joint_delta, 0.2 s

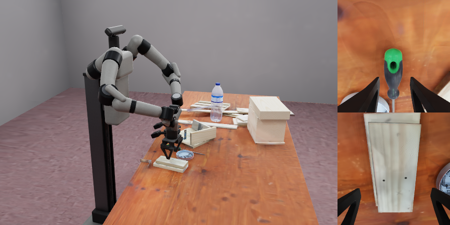R joints -34 52 -41 -93 -58 -59 -61, 412 -225 74, 0 0 -100, 7 100 0, 88. L joints -47 21 -77 -91 -52 -25 -68, 348 -37 41, 1 0 -100, 4 100 0, 39. Camera 923 -1647 847, -33 88 -34, 94 35 0

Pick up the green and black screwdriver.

R500502500499500501499502 L508496498508494499506499
